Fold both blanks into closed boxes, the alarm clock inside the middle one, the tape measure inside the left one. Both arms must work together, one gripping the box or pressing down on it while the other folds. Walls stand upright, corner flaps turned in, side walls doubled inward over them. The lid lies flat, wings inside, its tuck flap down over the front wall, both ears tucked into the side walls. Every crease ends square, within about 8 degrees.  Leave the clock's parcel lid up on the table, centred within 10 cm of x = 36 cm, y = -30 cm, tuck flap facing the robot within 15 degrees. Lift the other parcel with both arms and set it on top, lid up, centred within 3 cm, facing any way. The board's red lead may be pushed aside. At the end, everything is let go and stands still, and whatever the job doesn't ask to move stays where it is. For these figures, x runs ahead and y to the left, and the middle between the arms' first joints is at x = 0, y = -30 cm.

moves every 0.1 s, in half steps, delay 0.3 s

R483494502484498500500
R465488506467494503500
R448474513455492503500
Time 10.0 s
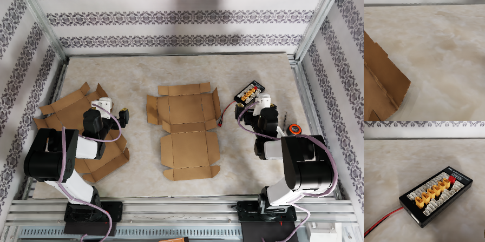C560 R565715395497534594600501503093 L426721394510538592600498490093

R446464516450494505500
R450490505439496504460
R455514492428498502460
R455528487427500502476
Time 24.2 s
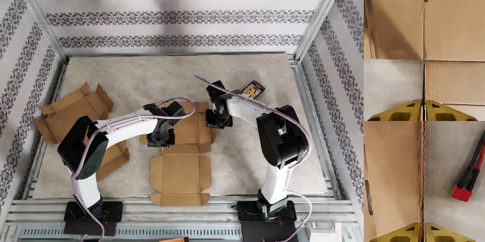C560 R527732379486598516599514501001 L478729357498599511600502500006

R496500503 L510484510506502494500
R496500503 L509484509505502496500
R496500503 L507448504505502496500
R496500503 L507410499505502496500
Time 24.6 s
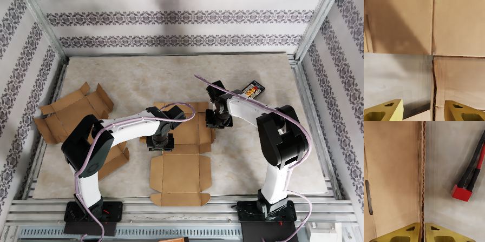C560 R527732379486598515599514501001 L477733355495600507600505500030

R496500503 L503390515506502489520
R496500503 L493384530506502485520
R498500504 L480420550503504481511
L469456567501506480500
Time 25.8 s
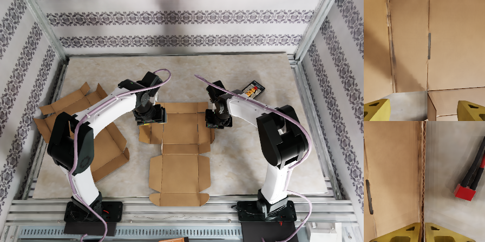C560 R527732379485598515599515501001 L471715376519597513598481500049

L498478589512518470500
L498478588512516470500
L503482563510514478500
L502486551508514481500
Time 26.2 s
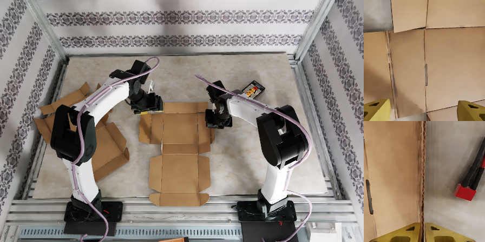C560 R527732379485598515599515501001 L469713389531594514595469496049

L502486547508512484500
L500488547508510484500
L493492544505508487500
L493494539504508488500
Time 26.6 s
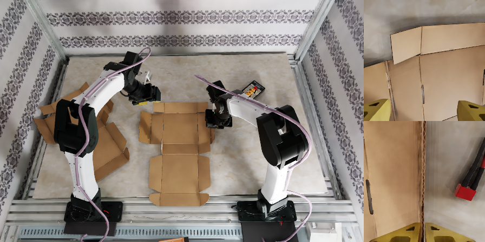C560 R527732379485598515599515501001 L468711399542590515591459491049

L495494534504508488500
L496496525503508490500
L495496518500508491500
L498500508499506497500
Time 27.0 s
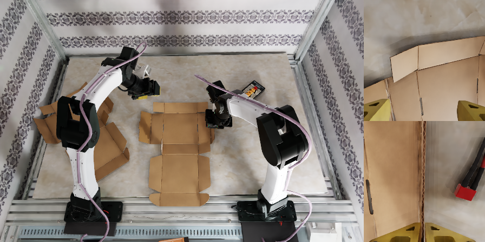C560 R527732379485598515599515501001 L467710404546587517589455489049

L501504498497506501500
L500506496496506503500
L497504496
L496504500
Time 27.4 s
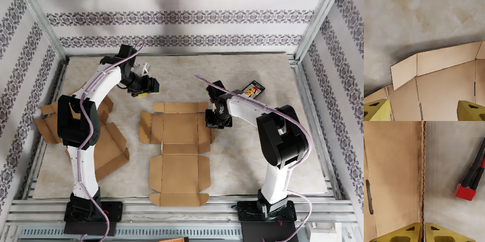C560 R527732379485598515599515501001 L467710406548586518588454488050

L496504503
L498502504
L498502504
L498502504
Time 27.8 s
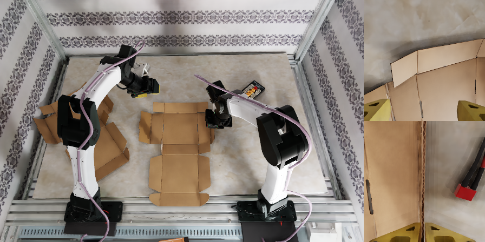C560 R527732379485598515599515501001 L467710405548586517588454488050

L497504501
hold
hold
hold
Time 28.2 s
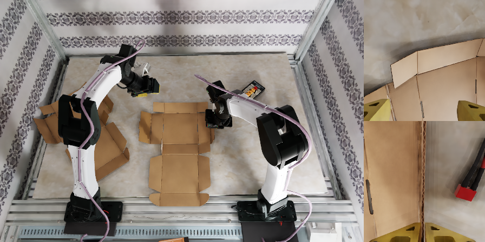C560 R527732379485598515599515501001 L467710406547587516588454487050

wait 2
L502528496499508488500
L504558493497518476500
L503564490495518475500
L500580496495522470500
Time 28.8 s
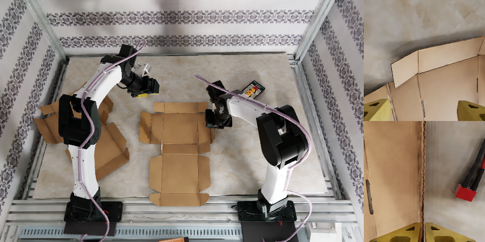C560 R527732379485598515599515501001 L467710405548587515588454485050

L502580501500524466500
L507558504503520470500
L505562503504522468500
L505564503505524466500
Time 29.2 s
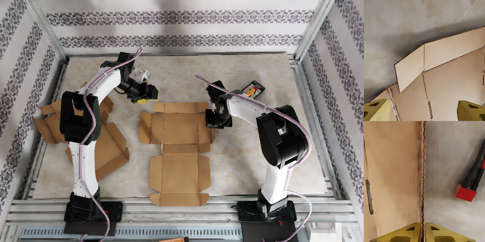C560 R527732379485598515599515501001 L466720404557582506582445482050

L504544505506516476500
L500520509506504489500
L502490513509500496500
L504492509508500498500
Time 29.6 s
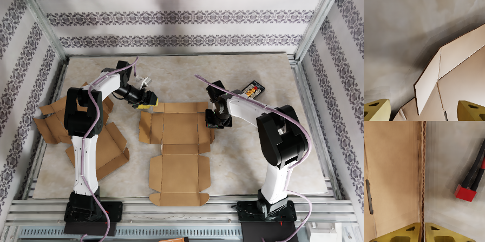C560 R527732379485598515599515501001 L465732404567574499572435476049

L525492504506500497500
L549492501506502497500
L562492499
L564494498
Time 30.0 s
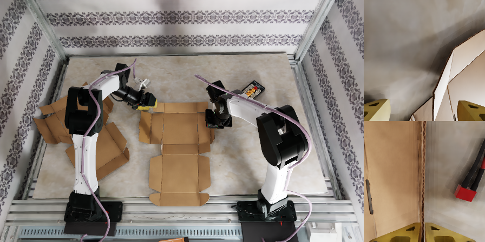C560 R527732379485598515599515501001 L464733405569573499570434475049

L538494502
L511496508501494498500
L497492510504486514500
L493488510507478529500
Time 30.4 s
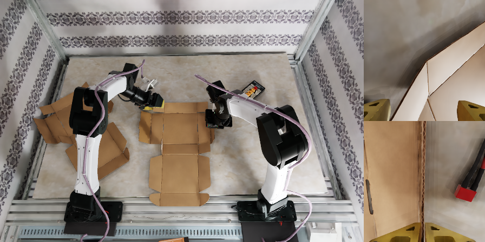C560 R527732379485598515599515501001 L474733404569572498568433470049

L494482506509476534500
L496478503511474538500
L496472503512474536500
L495466504513474534500
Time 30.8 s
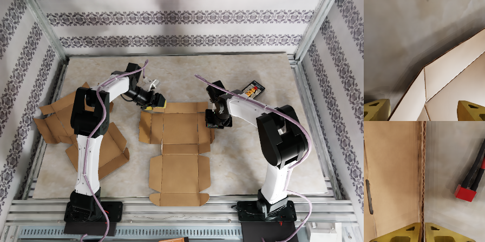C560 R527732379485598515599515501001 L474734404565576500574438473049

L498460508514474533500
L497456510514474533500
L496458507513474534500
L497454510513476534500
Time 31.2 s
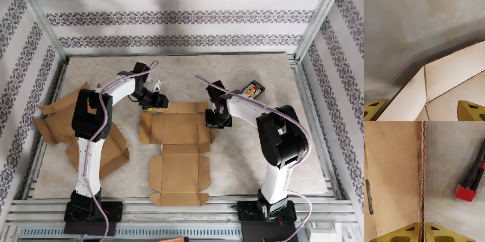C560 R527732379485598515599515501001 L475734403549587506586453478050

L495456513513476534500
L493462512511476535500
L489472508508474536486
L486482501505474537486
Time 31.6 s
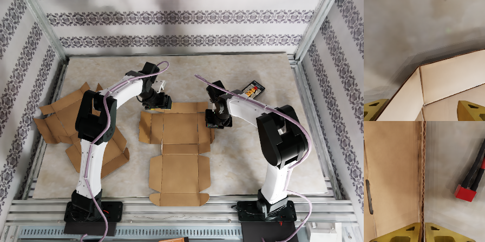C560 R527732379485598515599515501001 L476734404533593512593469482050

L486494497502474539492
L482508495499474540500
L481512492498474542500
L480510491500474543500
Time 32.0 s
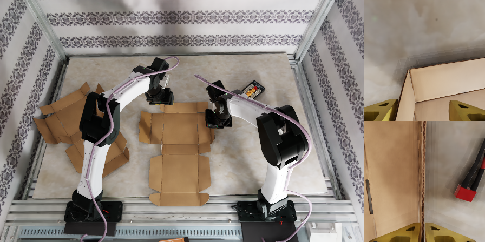C560 R527732379485598515599515501001 L479728406519596520598483487037

L481506492498480529500
L485504490500488513500
L482502491499490506500
L483502493500490504500
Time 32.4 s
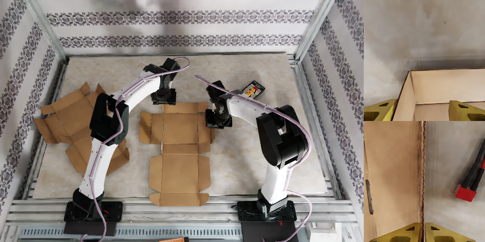C560 R527732379485598515599515501001 L480729406502598521600499494036

L483502493499492506464
L485502494499492506464
L486502492500492504486
L502506492
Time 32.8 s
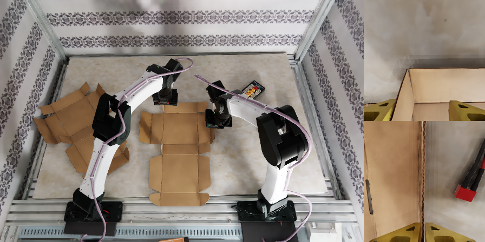C560 R527732379485598515599515501001 L480730406500598520600501495014

L502506492
L500506491
L500506491499498502530
L500506491499500502530
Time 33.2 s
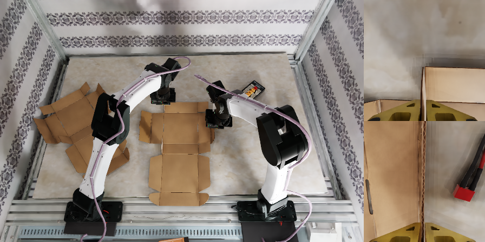C560 R527732379485598515599515500001 L478729406497598520600503499001

L499504493499500502519
hold
L499492506
L499492506
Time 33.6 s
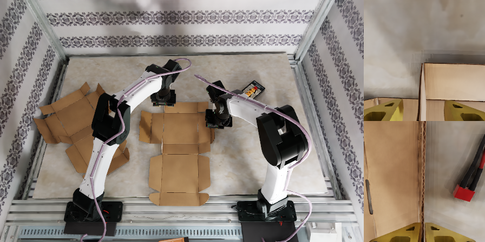C560 R527732379485598515599515500001 L478731404496598518600504498029

L499448497
L499404488505498498500
L485394476507496483520
L472394460507494470520
L457418445506496455511
L454446455507496445500
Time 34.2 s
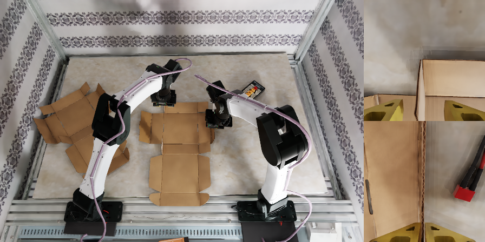C560 R527732379485598515599515501001 L478728404497598518600504498034

L456466467511498438500
L463470471514502435500
L469462472518506432500
L475450475522508430500
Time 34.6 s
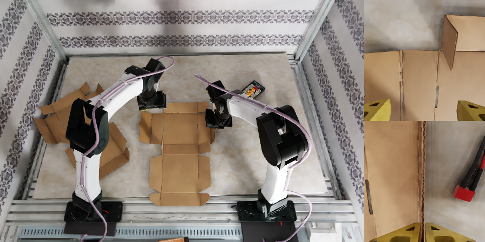C560 R527732379485598515599515501001 L467719391515598517599484505049

L477448479523510435500
L481452481521512443500
L490456485521514452500
L495460488519514460500
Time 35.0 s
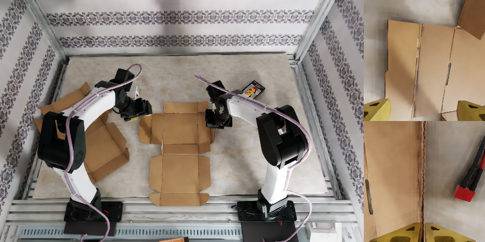C560 R527732379485598515599515501001 L457718384538591519591460509049

L497464489518512466500
L498464492517510473500
L497466494517510477500
L496466495516510479500
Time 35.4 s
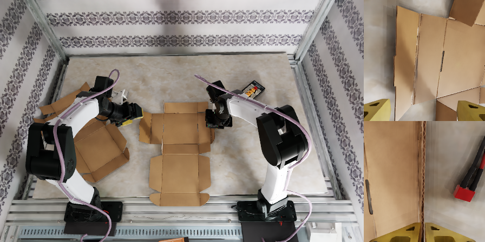C560 R527732379485598515599515501001 L452716380555581522581443508049

L496470495515508481500
L497472494515508481500
L501476498513508489500
L506476506514510496500
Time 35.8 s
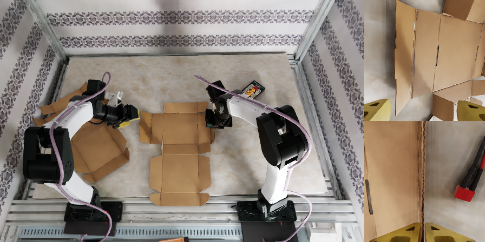C560 R527732379485598515599515501001 L450714378561576523576436507049

L509476509513510498500
L507476508511508497500
L506476510511506497500
L506476510511506497500
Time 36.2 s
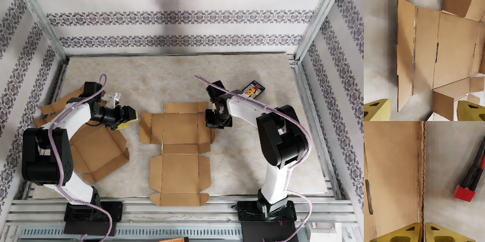C560 R527732379485598515599515501001 L449715377564574523575434506049

L506476510511506497500
L506476510511506497500
L504478509509504496500
L503482506506502497500
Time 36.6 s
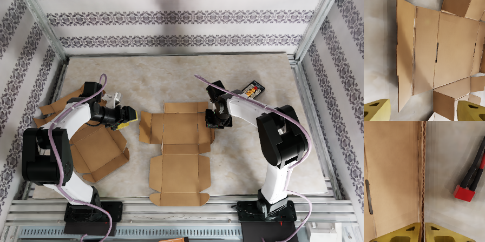C560 R527732379485598515599515501001 L449715377564574523575434504049

L503488504
L502494501
hold
hold
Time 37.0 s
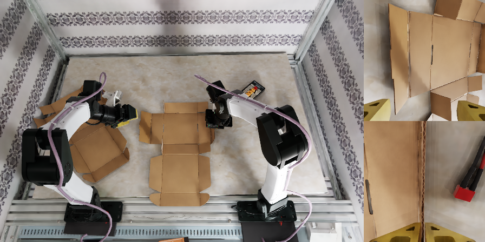C560 R527732379485598515599515501001 L449712378565572524574433501049

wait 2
L504530500
L511560501498500499500
L513572498
L514594494491500500500
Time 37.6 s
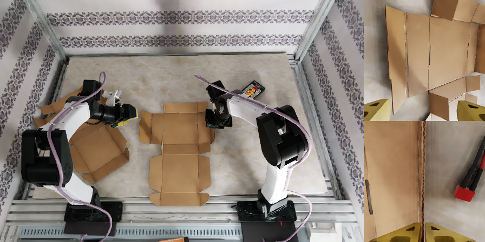C560 R527732379485598515599515501001 L450712378565571525574433500049

L515606497491498500500
L515614497491496500500
L513616498491496500500
L506578501493496501500
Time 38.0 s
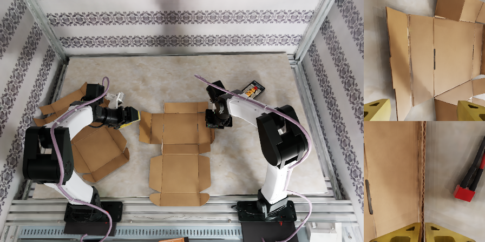C560 R527732379485598515599515501001 L451720379566571526574432496049

L502544501495496502500
L499524497495496502500
L499524493493494501500
L516526491492494502500
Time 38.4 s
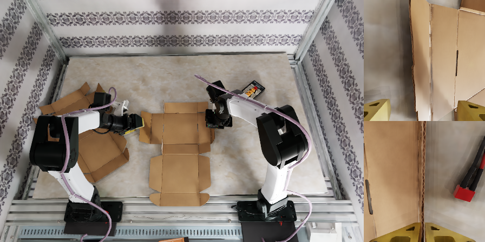C560 R527732379485598515599515501001 L453730379567570525573432497049

L535526489492494502500
L546530486492496502500
L543532487491494504500
L518532492491490504500
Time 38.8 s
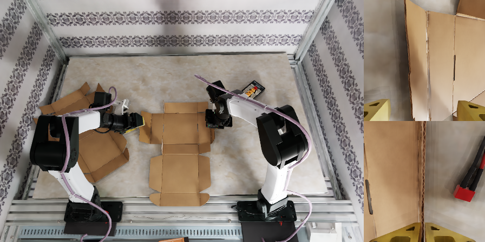C560 R527732379485598515599515501001 L455729380567570526573431496049

L498532495490490506500
L488528498492490519500
L487522500495490534500
L489518499494490540500
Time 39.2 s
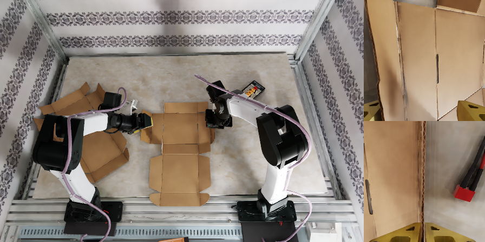C560 R527732379485598515599515501001 L462729379568569525572431494049

L492510498495490543500
L488506498495490543500
L484508496493488542500
L484510496493488544500
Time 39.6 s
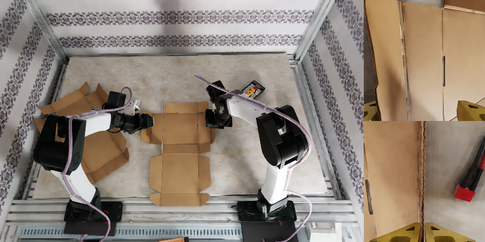C560 R527732379485598515599515501001 L463730380559577526580441494049

L483510493493488544500
L481514492493488544500
L480520491492488545500
L476522489492486545500
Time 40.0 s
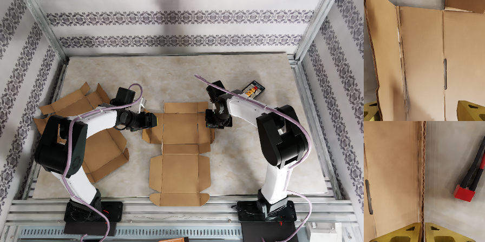C560 R527732379485598515599515501001 L465729380547584526588453493049

L476526489491486547500
L473532490490486549485
L472536489490486549485
L470538488489488551491
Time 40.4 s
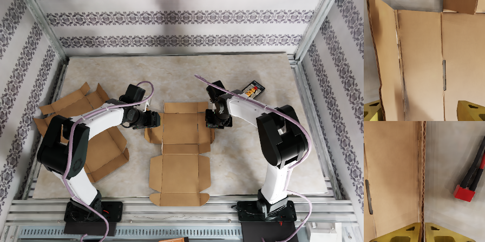C560 R527732379485598515599515501001 L467727380532591528595469493049

L469538486489488551500
L469536486491488552500
L468534487492488553500
L468534487492488541500
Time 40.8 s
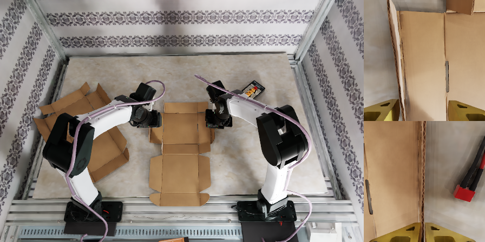C560 R527732379485598515599515501001 L468727380518594528598483493035

L467532489491488529500
L465532488493488521500
L467530489494488520500
L469530490492490519465
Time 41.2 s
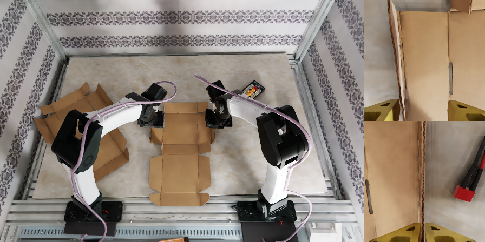C560 R527732379485598515599515501001 L469727380505596528600497493035

L471530491492490519465
L472530489492490519487
L500526487492500507500
L501520489494500503500
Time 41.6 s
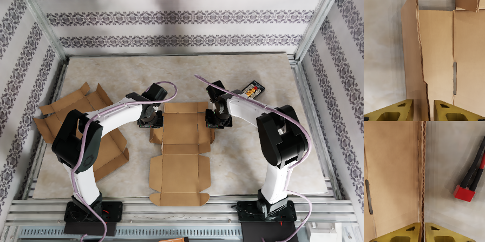C560 R527732379486598515599514501001 L466728380500596528600501497007

L501512489
R497500501502500501529 L499508488
R497500501502500501529 L498508490
R503470499502500501519 L498508490
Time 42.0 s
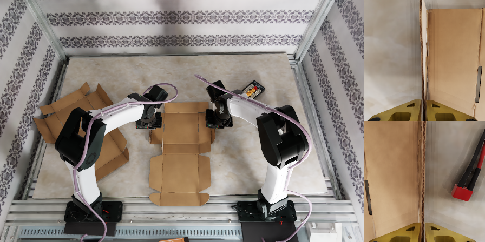C560 R527732379486598515599514500001 L464730380494596528600506499001

R506438497 L498508490
R509422496 L498508490
R507398504504496509521 L498508490
R508386511507492517521 L498508490
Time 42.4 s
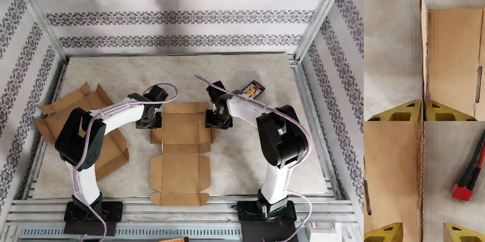C560 R527733379486598515599514500029 L464730380494596528600506499001

R502410530503484529510 L498508490
R496440546500478538500 L498506490
R489458555499472545500 L498506490
R483474557495466547500 L498506490
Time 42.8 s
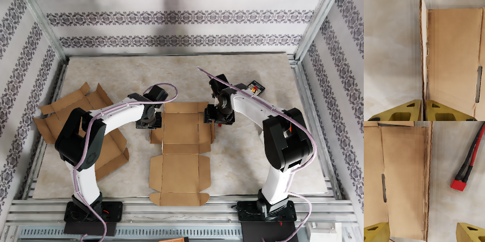C560 R528723380482597515598518502049 L464730380494596528600506499001

R481478553495464547500 L498508490
R479470552497464548500 L497508489
R480466546499468545500 L497508489
R481466540497472539500 L498508490
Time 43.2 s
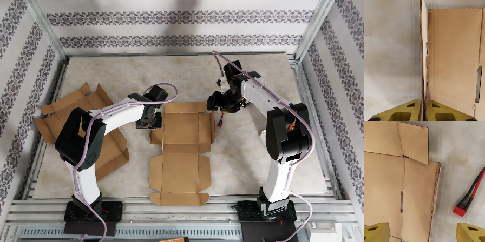C560 R529718391462592513592537511049 L464730380494596528600506499001

R484470526496476532500 L497508489
R485474515496480529500 L497508489
R489476508495484527500 L497508489
R492478507495486522500 L497508489
